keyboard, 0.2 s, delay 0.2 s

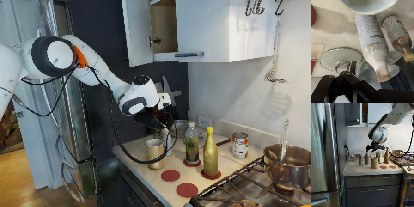R 8 385 1013, 22 81 54, -79 -18 59, 79. Camera 565, -2 25 97, 100 9 0

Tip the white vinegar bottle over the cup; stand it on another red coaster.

> d1 f4 s4 q4 l2 z10
